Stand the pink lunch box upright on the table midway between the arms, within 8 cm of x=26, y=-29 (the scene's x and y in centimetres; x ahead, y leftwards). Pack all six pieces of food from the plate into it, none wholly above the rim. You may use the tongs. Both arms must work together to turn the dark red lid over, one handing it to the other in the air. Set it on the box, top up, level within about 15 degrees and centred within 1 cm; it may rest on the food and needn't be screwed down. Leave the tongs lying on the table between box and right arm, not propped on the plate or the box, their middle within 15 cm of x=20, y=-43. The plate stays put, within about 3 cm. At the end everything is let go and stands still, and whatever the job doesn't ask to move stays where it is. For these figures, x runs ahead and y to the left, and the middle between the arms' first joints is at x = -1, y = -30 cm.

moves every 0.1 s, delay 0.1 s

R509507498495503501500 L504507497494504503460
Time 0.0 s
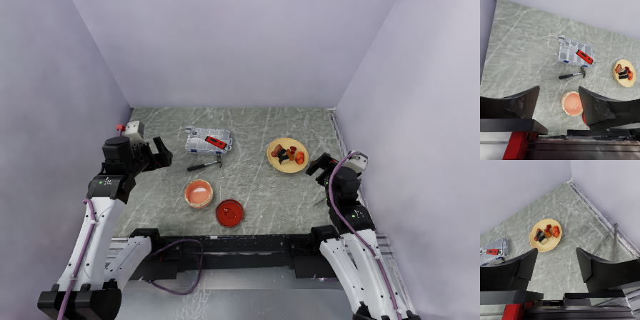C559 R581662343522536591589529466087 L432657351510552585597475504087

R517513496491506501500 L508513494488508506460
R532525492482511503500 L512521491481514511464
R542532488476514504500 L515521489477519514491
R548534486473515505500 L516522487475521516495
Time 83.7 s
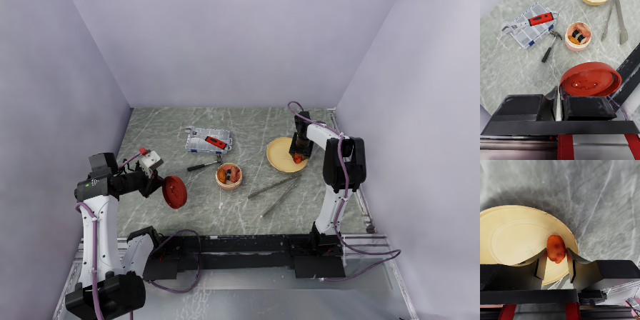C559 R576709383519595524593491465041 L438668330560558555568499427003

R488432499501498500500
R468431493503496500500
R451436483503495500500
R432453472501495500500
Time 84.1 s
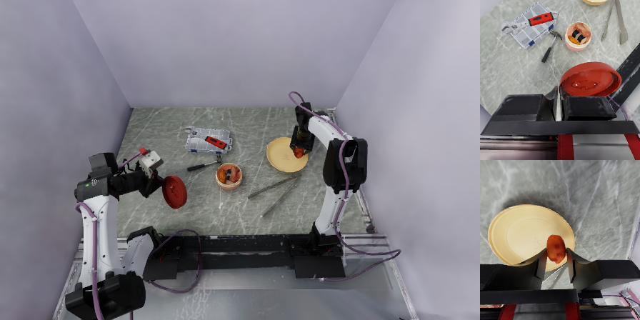C559 R572697384518595525594491467041 L438668330560558555568499427003

R425467469500497499500
R427477471501499499500
R430479472502501499500
R431481475503502499500
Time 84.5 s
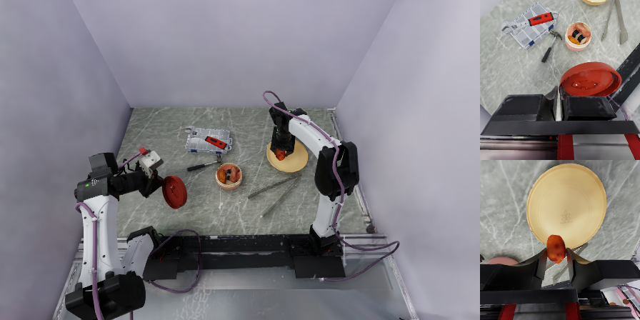C559 R547690375514596525597491478041 L438668330560558555568499427003

R431483477503503498500
R430490477502503498500
R431497476501503497500
R433500474500503496500
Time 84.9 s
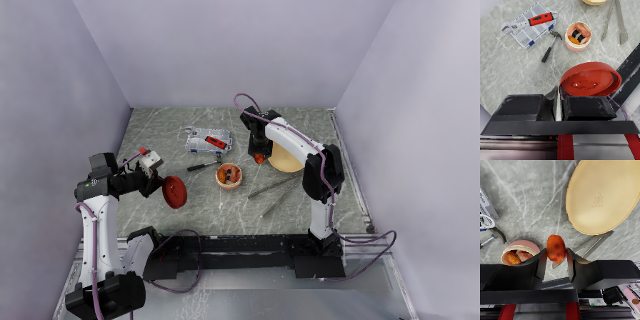C559 R520687367511595528598494484041 L438668330560558555568499427003

R433498474501502496500
R435497475501502497500
R437497475501502497500
R451497478501503496500
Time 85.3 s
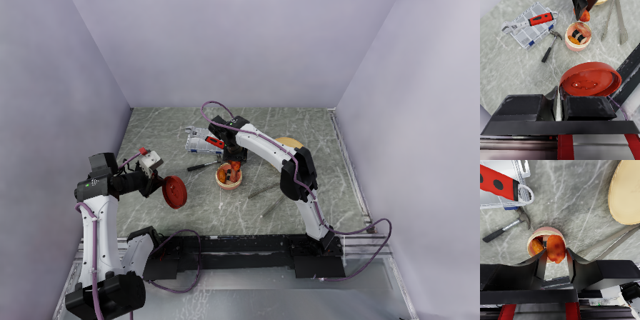C559 R498688362509595529599495488041 L438668330560558555568499427003

R464497481501503495500
R488497486500504494500
R503494490500504494500
R514493495500505494500
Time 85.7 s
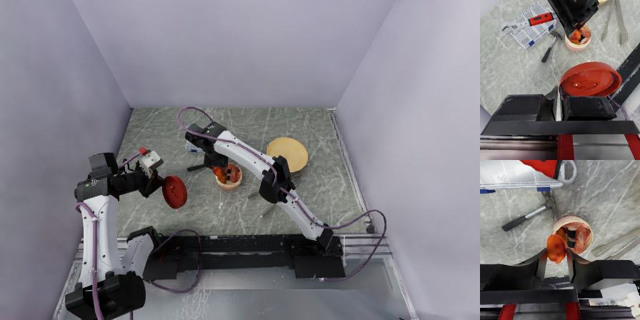C559 R482690356507595529599495490041 L438668330560558555568499427003

R513492498501505495500
R510491501502504496500
R508492502503504497500
R507495502503503497500
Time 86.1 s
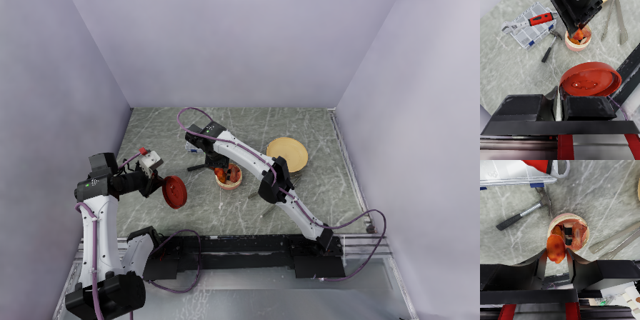C559 R484688356510595529599493488041 L438668330560558555568499427003

R506499500501502497500
R504500500
R502500499
hold
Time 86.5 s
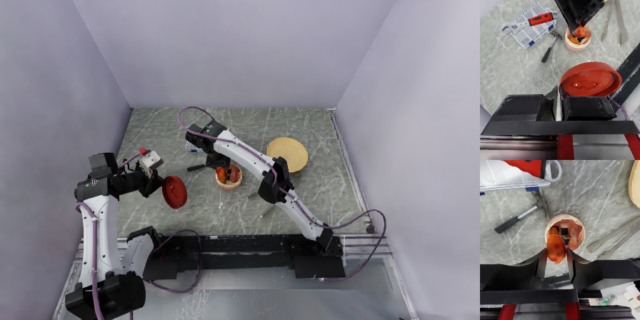C559 R485688356514595530598490486041 L438668330560558555568499427003

R498500501
R498500501
R498500501
R498501500
hold
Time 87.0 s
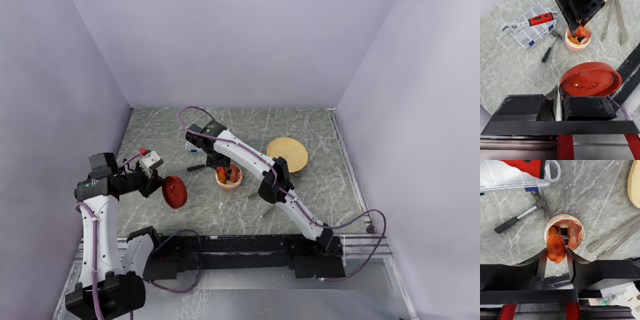C559 R485687356514594530598490486041 L438668330560558555568499427003

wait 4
R500512500
R501522500
R501527499
R498515502502499504500
R493495505505499507500
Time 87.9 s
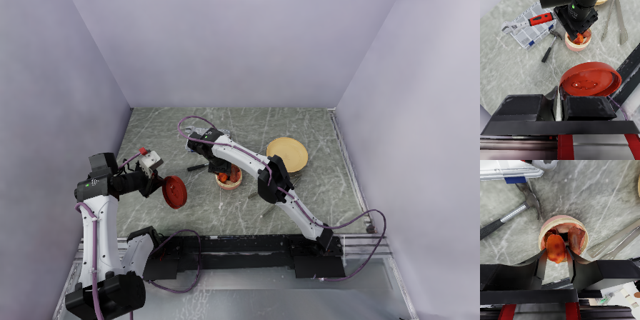C559 R488698354520595526598483486041 L438668330560558555568499427003

R492490505505500507500
R493490505503500506500
R495490504503500505500
R495490503503499505514
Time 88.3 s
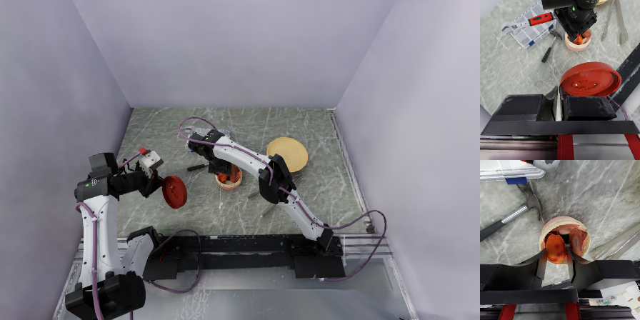C559 R487699355518595527598486486041 L438668330560558555568499427003

R495490503503499505507
R495490503502499504505
R495491502502500504500
R497492501
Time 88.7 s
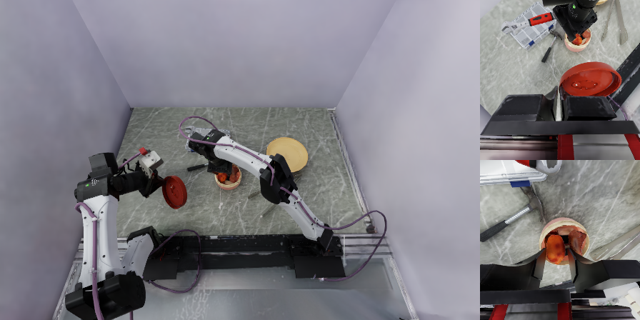C559 R487699355516594529598488486048 L438668330560558555568499427003

R498493500
R500478499
R502465497
R509457489498496510517
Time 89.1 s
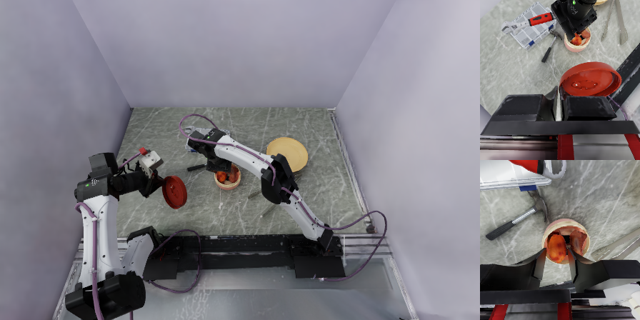C559 R485695357512594531599492486048 L438668330560558555568499427003

R518460480496491519517
R532473467493486528512
R523467472496483541500
R508464479500482551500 L510498503501504497500
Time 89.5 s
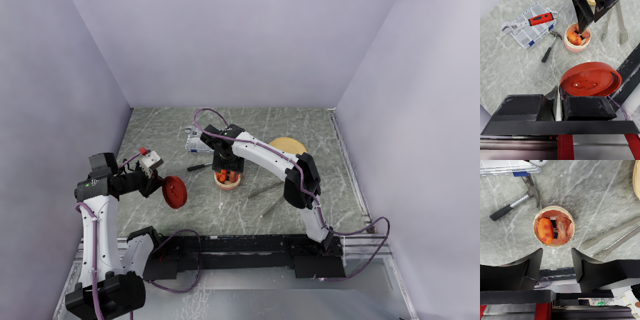C559 R495683349496596527599507490064 L438668330560558555568499427003

R500468480501479553500 L520496506503507494500
R497473477500477553500 L537492511505512488500
R498474475499475552500 L552488515508517483500
R500470472499474553500 L560486518508519479500
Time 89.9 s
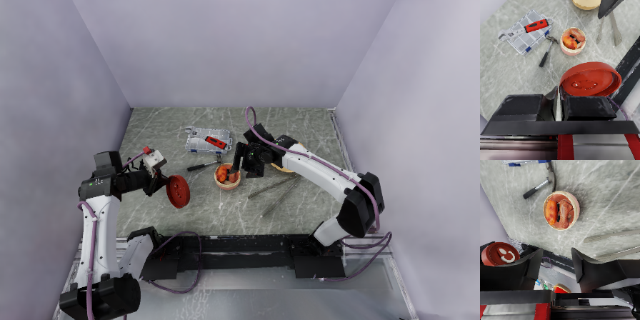C559 R505673341444579523582558502064 L446667331568553550560498420003

R503464469500474554500 L562482521509519477500
R505461466501473554500 L562479523510519476500
R509458463501472555500 L563478524511519475500
R508459466501474549500 L563475524512520475500
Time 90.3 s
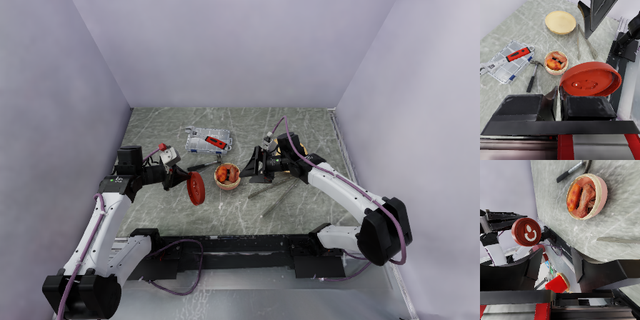C559 R511666333410543512544589512064 L465665336586535536541491409004

R509461469501476544500 L563472524513520475500
R505468477502481530500 L562468523515520475500
R502475484502485519500 L562466521516520475500
R501484490501489510500 L553468517515518477500
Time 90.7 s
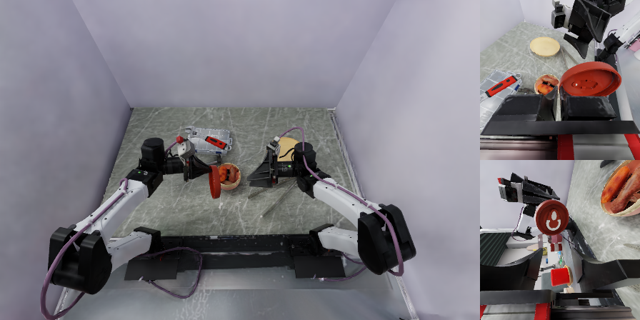C559 R513659328401512501512598516064 L481664342596517521523488403004

R500494494499492505500 L545469513514515479500
R500503497496495502500 L528472507513510485500
R500507498495496500500 L514472503512505489500
R500510499494497499500 L505472501511501492500
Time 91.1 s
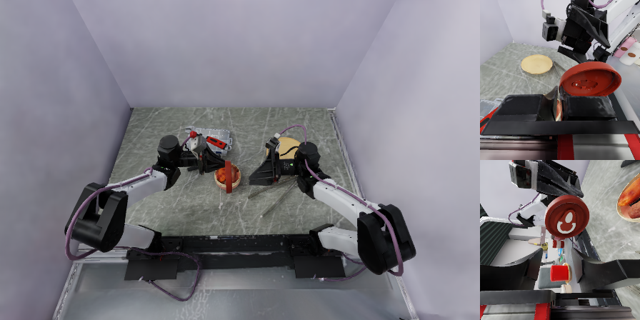C559 R513654326400504496503598521064 L494662346600501507507490401004

R500510500494498499500 L503478501508500495500
R500508500496499499500 L502485501505499497500
R500504500 L502488501504499498500
L502489502504499498500
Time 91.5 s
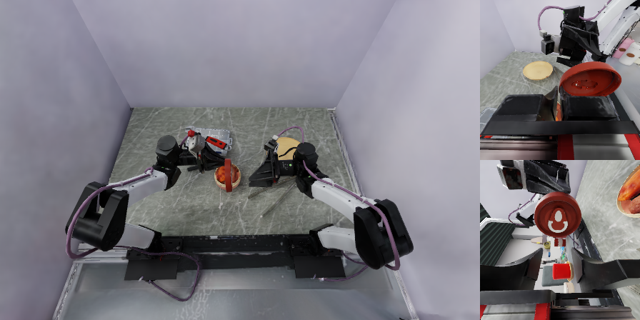C559 R513656326400505493504599516064 L494659346600497505505495400004

L501490502503499498500
L500492503503498498500
L500494503
L500496502
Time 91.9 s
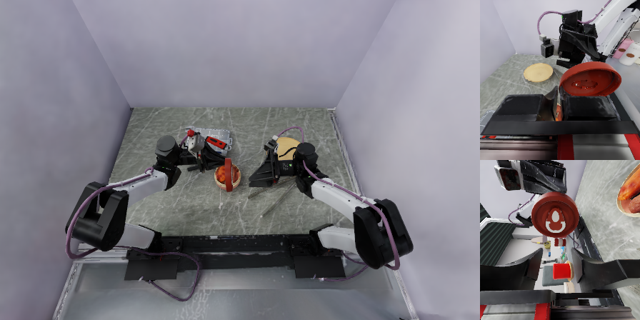C559 R513656326400505493504599516064 L495657345600495505505497400004

L500499502
hold
hold
hold
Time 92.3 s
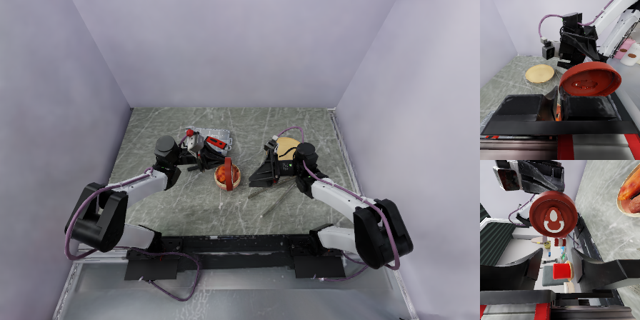C559 R513656326400505493504599516064 L495656346600494506506499400004

hold
hold
R488497506501502501500
R477495511501504501500
R467492516500506502500
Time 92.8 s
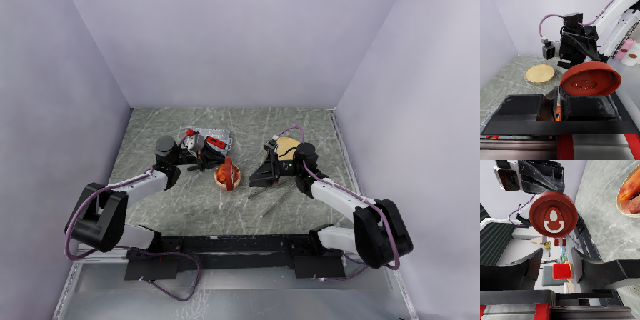C559 R513656326400505494504599516064 L495656346600494506506498400004

R462489519500507503500
R467485519502507503500
R474485516503507503500
R479486511503505503500
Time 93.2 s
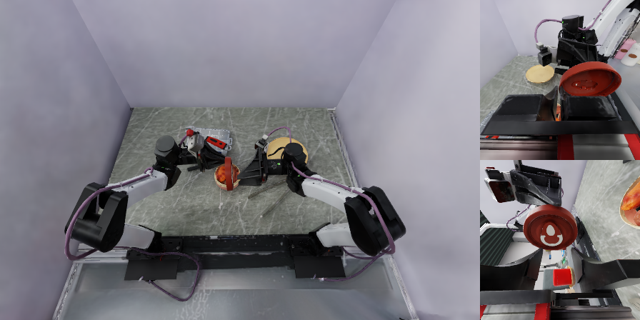C559 R502657329400505497505599515064 L495656346600494506506498400004

R480489508502504503500
R485491507501503502500
R489491507501503502500
R494490507501502502500
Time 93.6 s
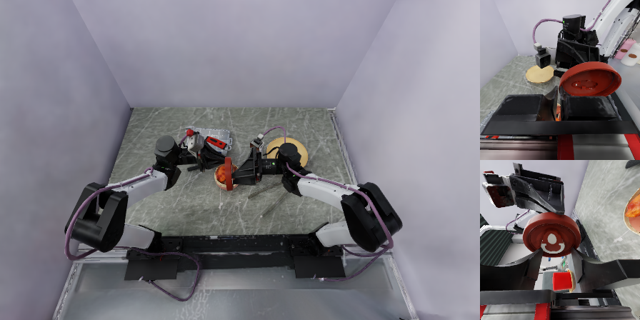C559 R499657329400505498505599515064 L495656346600494506506498400004

R495490506501502502500
R495490505501501502491
R495490505501501502491
R496491504501501502482
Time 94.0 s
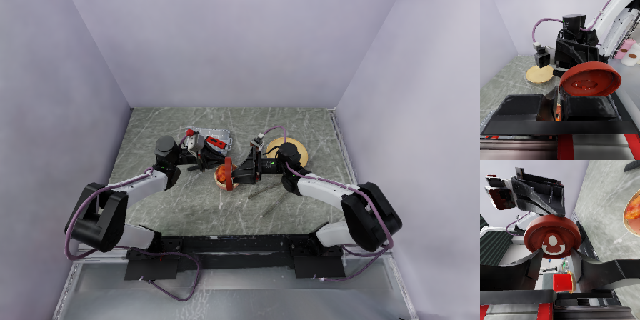C559 R498656330400505499504599516059 L495656346600494506506498400004

R497495502501501501482
R499499501500500501482
R499499501500500501482
R499499501500500501491
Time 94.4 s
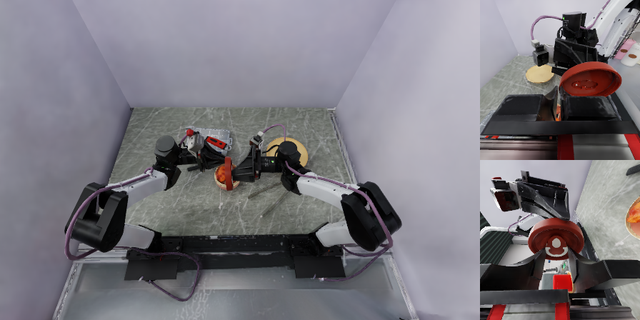C559 R498655331400504499503599516049 L495656346600494506506498400004

R499499500501500500491
R499499500501500500491
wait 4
L500501499500501501522
L500501499500501501522
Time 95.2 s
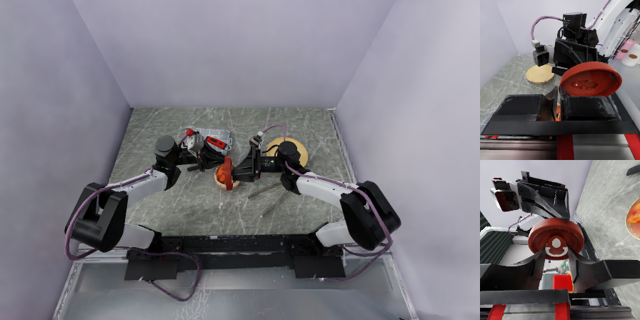C559 R497655331400503500503599516049 L495656346600494507507498400005

L500501500500501500518
hold
hold
hold
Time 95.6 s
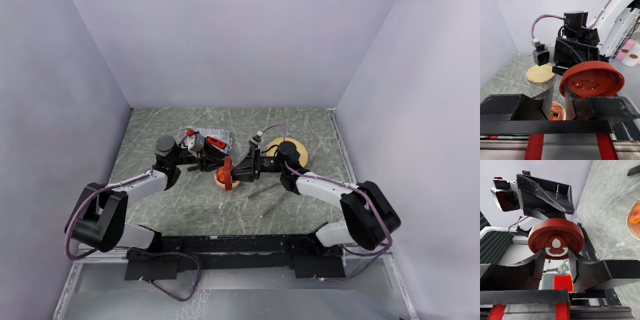C559 R497654331400503499503599516049 L495656346600495507507498400024

hold
L486501499500498505500
L471501498499495509500
L451505494497489515500
R502501499 L437506491496483519500
R501508503500500491490 L430517484491477523500
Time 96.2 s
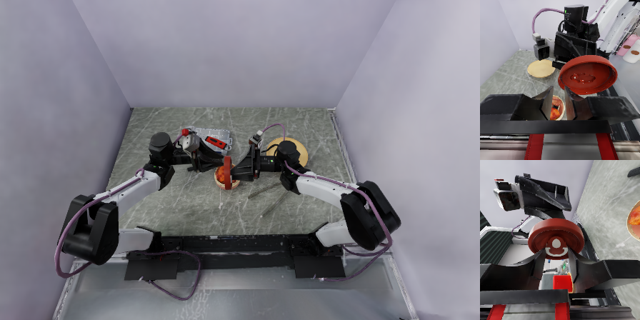C559 R497654331400503500503599517049 L487655346599502511511499401024

R499515506500500483490 L427530476485474526500
R498522510500500472490 L422542472480470528500
R499529511500500465490 L417545469479467529500
R502540510499500458490 L415543465479467530500
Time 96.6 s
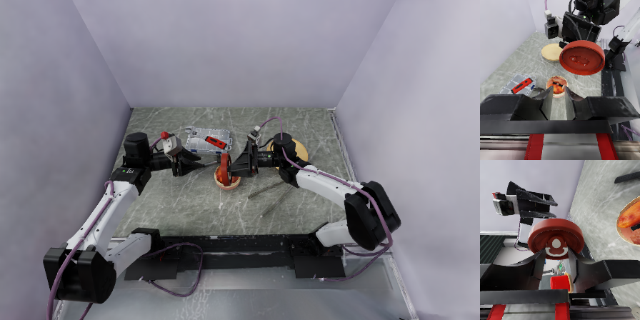C559 R495654335401516502516597521049 L468655343592520534534499406024

R504552507496500454490 L418541461479469529500
R507562505494500451490 L435537463480476525500
R511563503493500450490 L448534466482481520500
R513557503495500450490 L470526473486490514500
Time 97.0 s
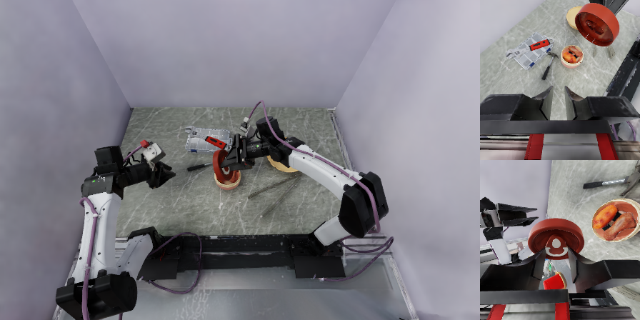C559 R491662342416555504554581523049 L443664335567549556565499424024

R515550503496501451490 L483517480491495509500
R516546503497501452490 L493509487495498505500
R518544504497501452490 L495505491497499503500
R520543505497502452490 L496503494498498502500
